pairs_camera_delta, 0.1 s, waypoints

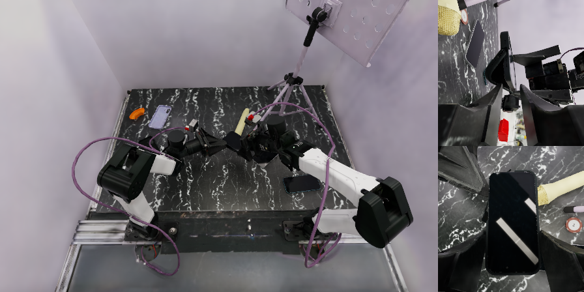R 105 2 817, -66 -14 74, 67 -57 48, 75. L 15 -9 832, 90 -34 29, 7 -54 -84, 25. Camera 851, -2 -51 -86

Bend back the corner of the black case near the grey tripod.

R: position x=+1 y=+4 z=+1 rotation rx=-1.0 ry=+0.1 rz=-0.1 grip=-41 | L: position x=-3 y=-10 z=+8 rotation rx=+0.1 ry=+0.6 rz=+0.7 grip=-1
